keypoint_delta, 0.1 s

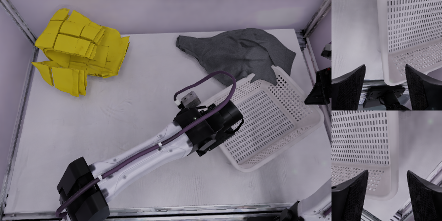R 467 723 361, -47 83 31, 84 31 44, 62. L 136 707 218, 23 90 37, 81 -39 44, 64. Camera 856, -1 92 40, 100 1 0

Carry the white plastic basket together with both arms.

R511502503484485500486494510 L506499499493511489492502484
